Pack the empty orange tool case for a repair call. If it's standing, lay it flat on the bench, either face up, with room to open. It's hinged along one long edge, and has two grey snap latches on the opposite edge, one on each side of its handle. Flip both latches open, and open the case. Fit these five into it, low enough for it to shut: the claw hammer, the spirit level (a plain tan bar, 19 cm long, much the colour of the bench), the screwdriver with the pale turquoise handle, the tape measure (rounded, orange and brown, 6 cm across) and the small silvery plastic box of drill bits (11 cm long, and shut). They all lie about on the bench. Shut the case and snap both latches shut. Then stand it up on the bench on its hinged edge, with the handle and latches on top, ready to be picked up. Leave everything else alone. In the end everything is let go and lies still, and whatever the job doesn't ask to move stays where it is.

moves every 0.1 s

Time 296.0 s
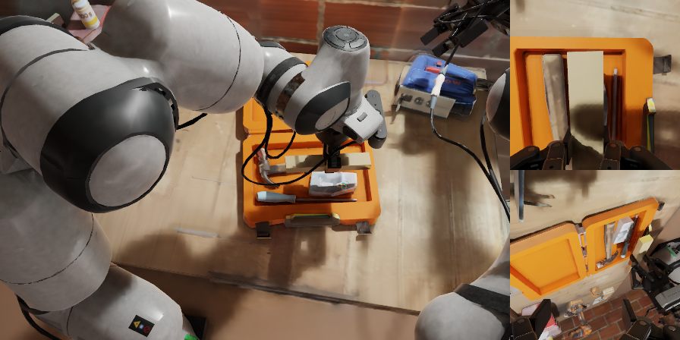C559 R584669427423558473501459409079e601615337 L528702375500600499499499400034e454569309

L500501502
L499499501
L498498500
L498498499
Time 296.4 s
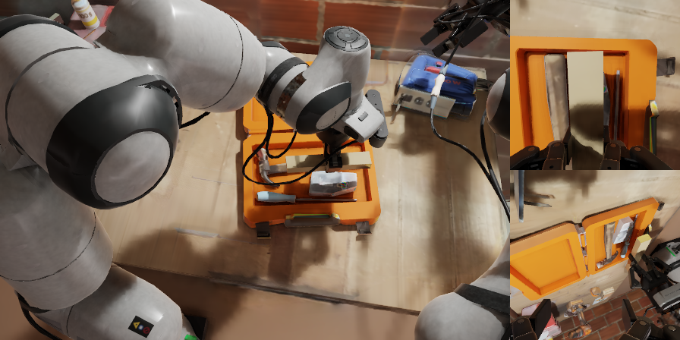C559 R584669427423558473501459409079e601615337 L528702376500600499501499400034e455569310

L498498499
L498498499
L498498499
L498498499
L498498499
L498498499
L498498499
L498498499
L498498499
L498498499
L498498499
L498499499
L498500498
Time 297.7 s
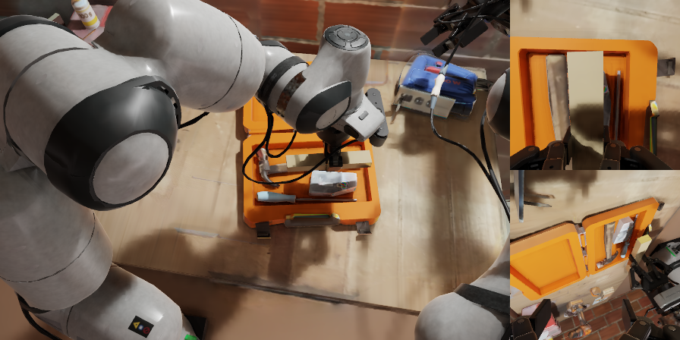C559 R584669427423558473501459409079e601615337 L528702376500600499501499400034e455569310

L498501498
L498501498
hold
hold
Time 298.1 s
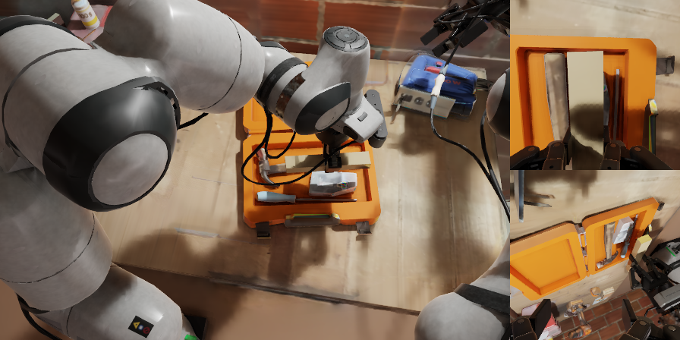C559 R584669427423558473501459409079e601615337 L528702376500600499501499400034e455569310

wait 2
L501508500
L502517500
L502527501
L503535501
L505539502
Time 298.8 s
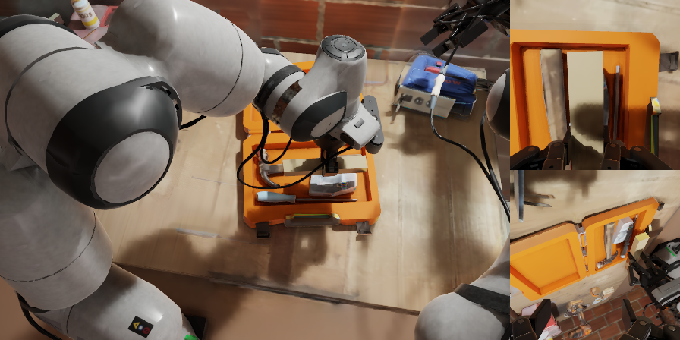C559 R584669427423558473501459409079e601615337 L527705375499600500501500400034e455569310

L507541503
L508537503
L508531503
L508524503
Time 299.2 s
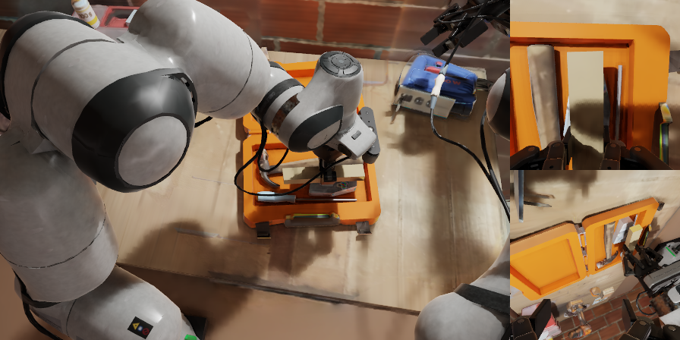C559 R584669427423558473501459409079e601615337 L526714375499600500501500400034e458572315

L508517504
L508513504
L508510504
L508510504500500500514
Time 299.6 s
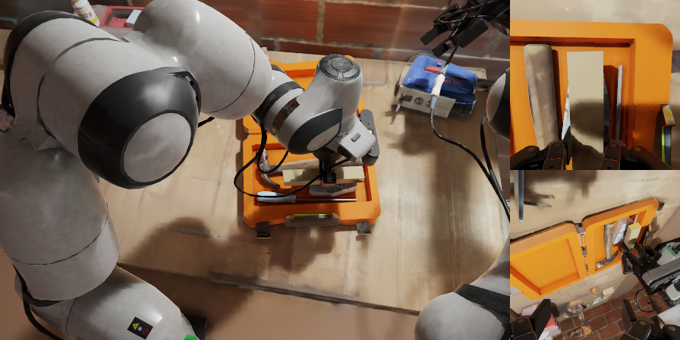C559 R584669427423558473501459409079e601615337 L526715375499600500501500400034e458572316

L508510504500500500511
L508510504499500499511
L508509504499499499506
L506509504
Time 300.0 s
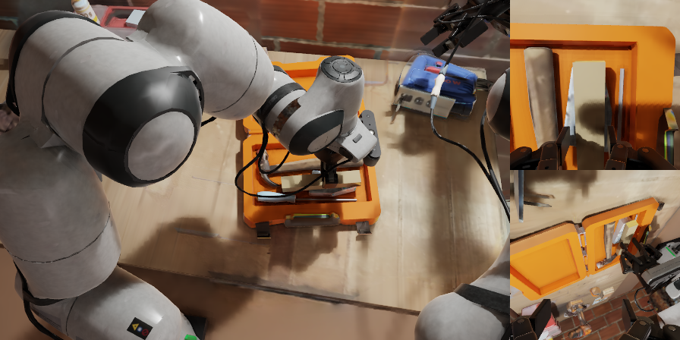C559 R584669427423558473501459409079e601615337 L527716375500600500501500400045e459573317

L504507503
L502504502
hold
L500498500
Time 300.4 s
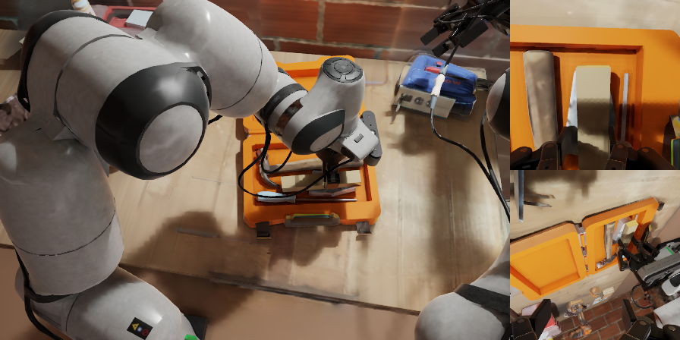C559 R584669427423558473501459409079e601615337 L529718376500600499501499400045e460574320

L499497499
L498497499
L498486499
L498475499
L494453499
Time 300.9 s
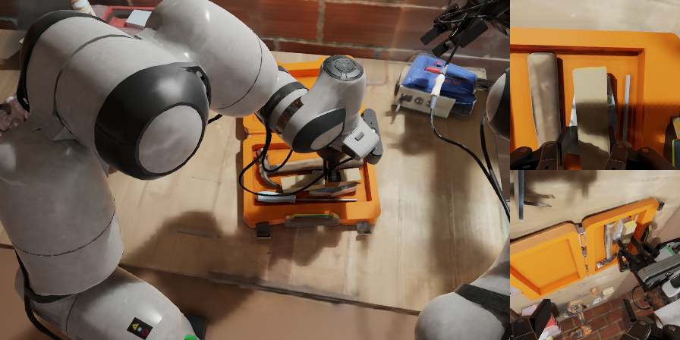C559 R584669427423558473501459409079e601615337 L529717377500600500501500400045e459574318

L488434498
L473440499499496500540
L459454499499492500540
L449473499498490500540
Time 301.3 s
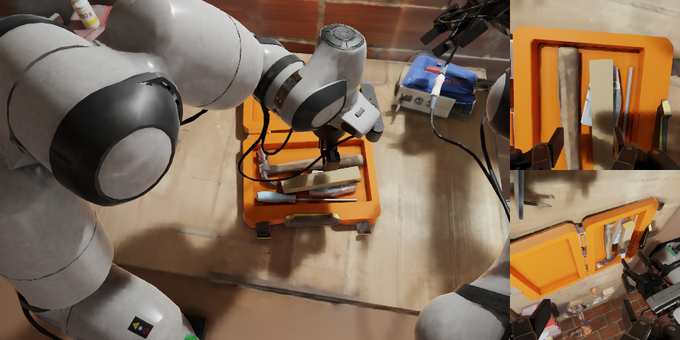C559 R584669427423558473501459409079e601615337 L525701380499600502508502400064e454569310

L443489498498489499532
L441497498497488499519
L443498498498488499506
L445497499499488498500
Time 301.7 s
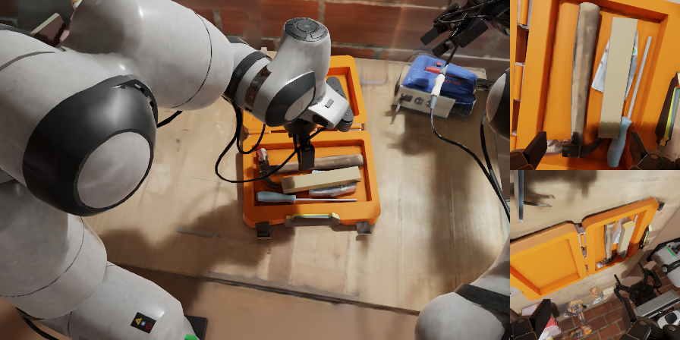C559 R584669427423558473501459409079e601615337 L511701382498600500520500402090e450567306

L446496500499488498500
L447495499500488497500
L447494499500488497500
L447494499500488497500
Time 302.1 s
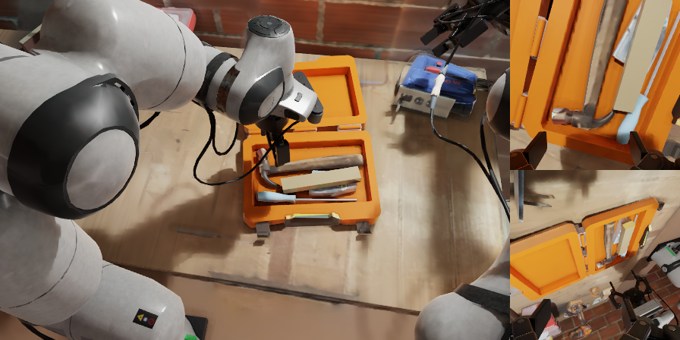C559 R584669427423558473501459409079e601615337 L494701386498600499534500406090e446565303

L448494499500488498500
L448494499500488498500
L449495499500487497500
L450495499501487497500
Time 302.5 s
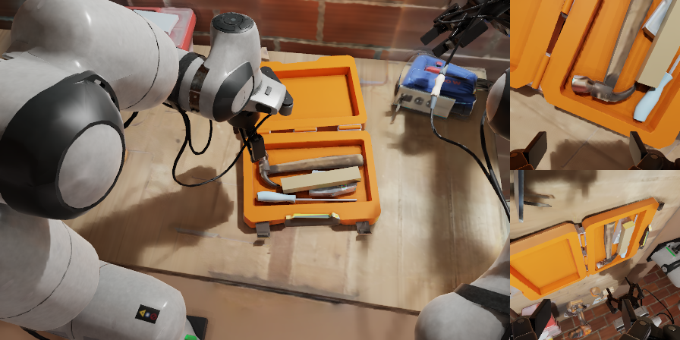C559 R584669427423558473501459409079e601615337 L480701389498600499546500411090e443565301

L450496499501487497500
L450495499501487497500
L451495499500487498500
L451495499501487498500
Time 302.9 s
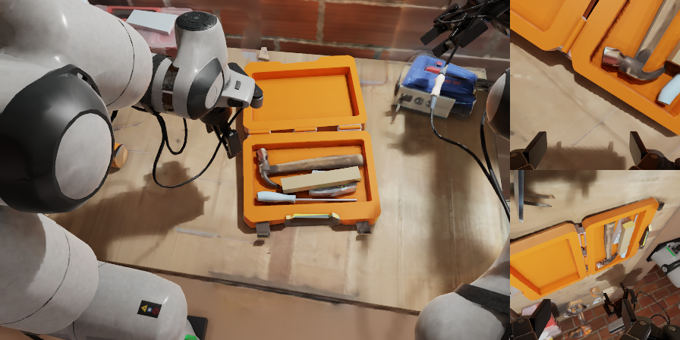C559 R584669427423558473501459409079e601615337 L465702391498600499558500418090e440564300

L451495499501487498500
L452495499501487498500
L452495499501487498500
L452496500501487498500
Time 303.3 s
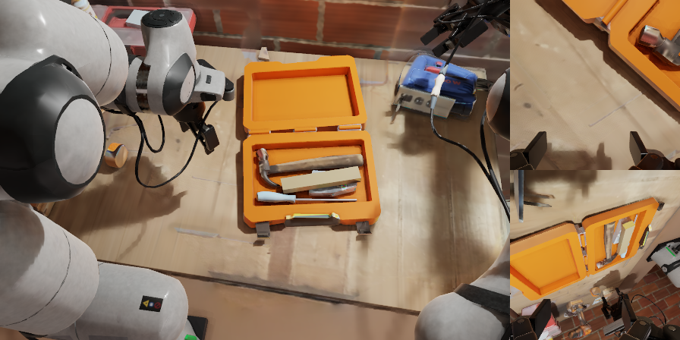C559 R584669427423558473501459409079e601615337 L450702394499600498568500427090e437564300

L452496500501487498500
L452496501501487499500
L452496502501487499500
L453496504501487499500
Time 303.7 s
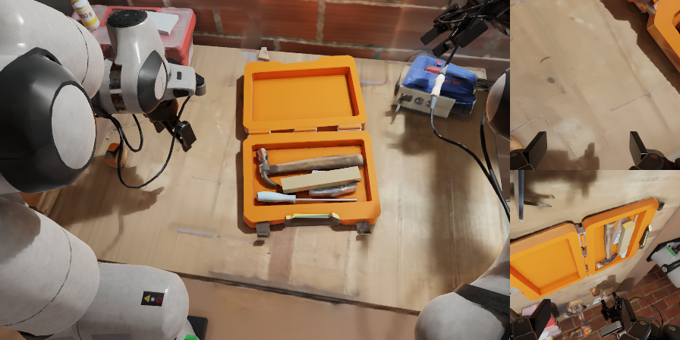C559 R584669427423558473501459409079e601615337 L436701395499600499577500437090e435564301

L453497506501487499500
L452497507500486499500
L453499508500487499500
L453501509499486500500
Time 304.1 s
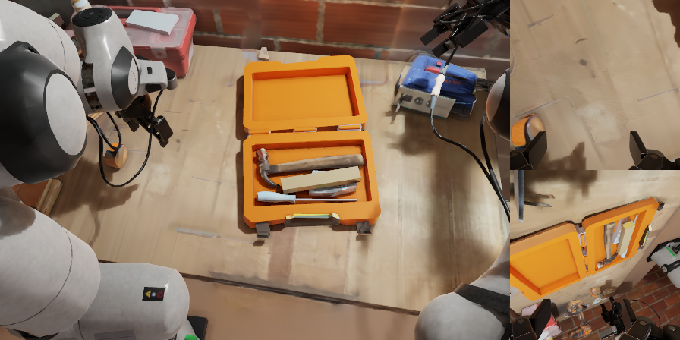C559 R584669427423558473501459409079e601615337 L421700397500600500585500448090e433564301

L453503510499486500500
L453505510498487499500
L453505510498487499500
L457505509498488499500
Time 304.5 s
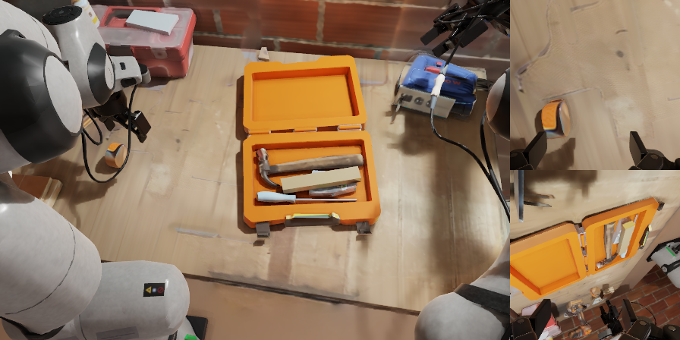C559 R584669427423558473501459409079e601615337 L407700400499600501591501459090e430565305

L463504508498489499500
L471504507498490498500
L480503505498493498500
L486506504498494497500
